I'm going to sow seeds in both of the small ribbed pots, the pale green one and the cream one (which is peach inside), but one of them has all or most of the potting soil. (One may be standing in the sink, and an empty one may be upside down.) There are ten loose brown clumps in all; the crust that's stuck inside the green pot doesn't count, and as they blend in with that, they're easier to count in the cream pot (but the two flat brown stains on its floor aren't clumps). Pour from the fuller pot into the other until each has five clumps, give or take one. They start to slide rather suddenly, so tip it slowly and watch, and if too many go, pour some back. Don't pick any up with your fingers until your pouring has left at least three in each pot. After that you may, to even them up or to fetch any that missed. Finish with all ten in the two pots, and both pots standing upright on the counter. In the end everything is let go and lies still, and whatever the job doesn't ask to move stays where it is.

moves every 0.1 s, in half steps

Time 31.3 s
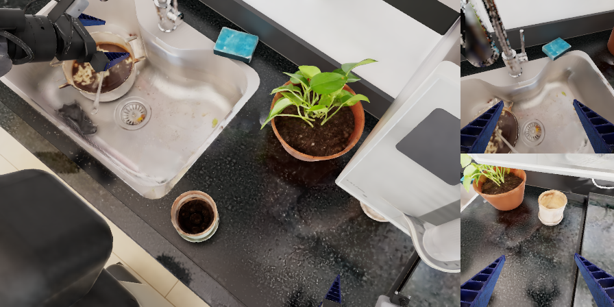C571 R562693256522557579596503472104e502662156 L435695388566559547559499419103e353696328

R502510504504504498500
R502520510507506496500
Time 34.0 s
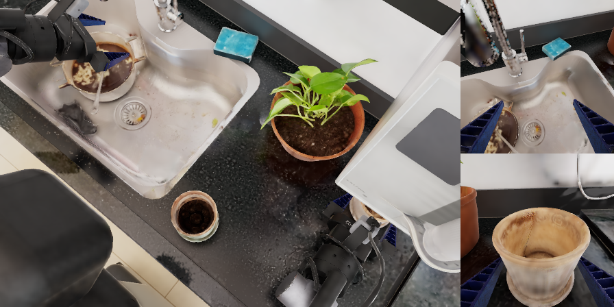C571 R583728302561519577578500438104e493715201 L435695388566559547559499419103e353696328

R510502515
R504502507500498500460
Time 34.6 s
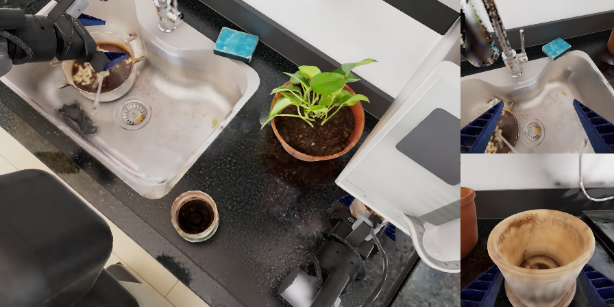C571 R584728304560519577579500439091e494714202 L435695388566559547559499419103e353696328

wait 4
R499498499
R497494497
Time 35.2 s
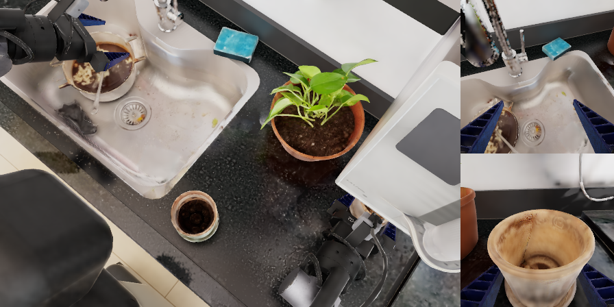C571 R584728304560519578579500439091e494714202 L435695388566559547559499419103e353696328

R487490488
R480486481500498500490
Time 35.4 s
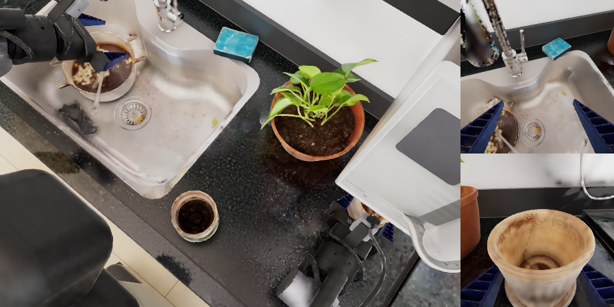C571 R582728302560520578579500439091e493714200 L435695388566559547559499419103e353696328

R464482471501494501490
R451478465501492499490
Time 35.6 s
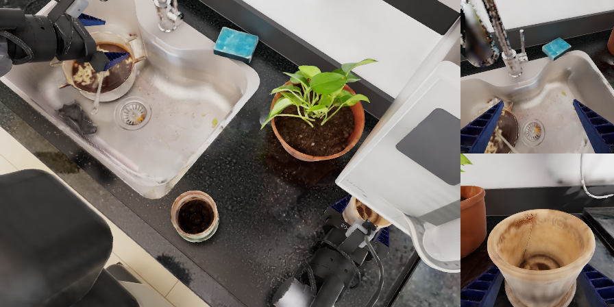C571 R578727299558520579581501441091e491713196 L435695388566559547559499419103e353696328

R430482467501486499490
R417486474501480499490
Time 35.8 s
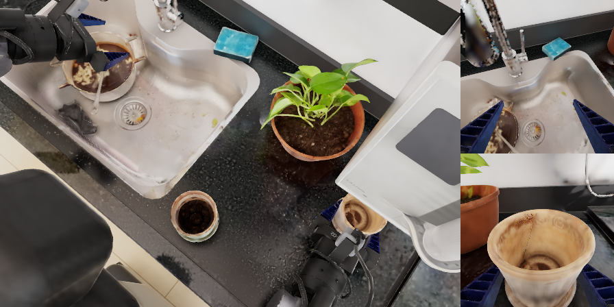C571 R573727297555520581583501444091e489712190 L435695388566559547559499419103e353696328

R406488486501474496490
R399488496503470497490
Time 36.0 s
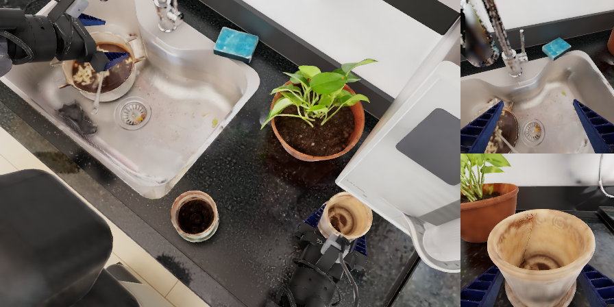C571 R564726295548520586587501451091e489708182 L435695388566559547559499419103e353696328

R393492506501468499490
R390494512499468499490e531442447
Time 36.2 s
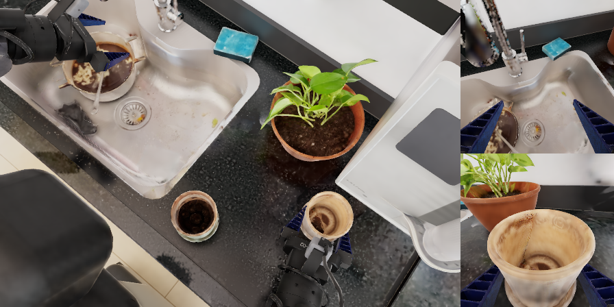C571 R553726295538519590592501461091e492701174 L435695388566559547559499419103e353696328

R386492516500466500490
R386490516503466500490
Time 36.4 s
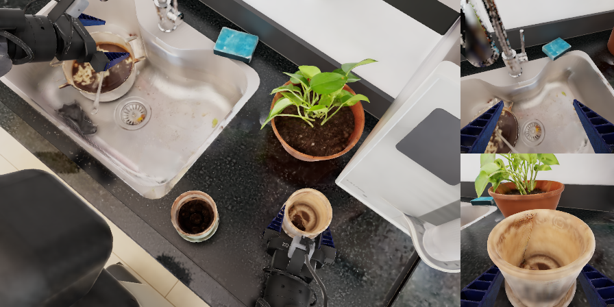C571 R539725297524520595597501475091e498694169 L435695388566559547559499419103e353696328

R394496513501468499490
R398498511501470499490
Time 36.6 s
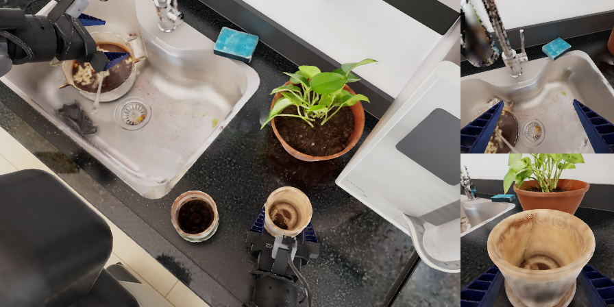C571 R528726298514520597599501486091e503688168 L435695388566559547559499419103e353696328

R421500511501476499490
R439502512503480500490
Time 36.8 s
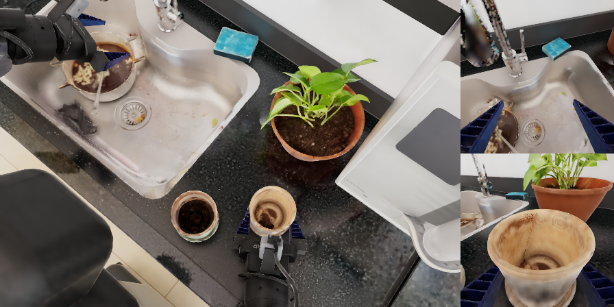C571 R522727298507520598600501492091e506685168 L435695388566559547559499419103e353696328

R468504508503488500490
R486506503
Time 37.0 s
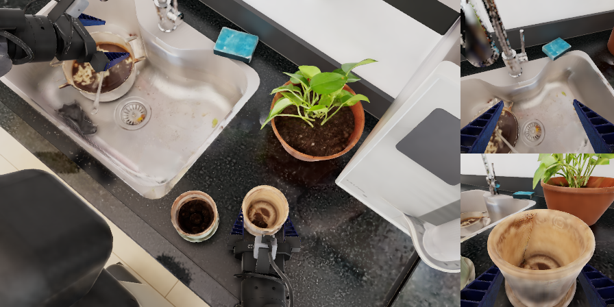C571 R518728299502520598600501497091e510682169 L435695388566559547559499419103e353696328

R496502504
R499500504
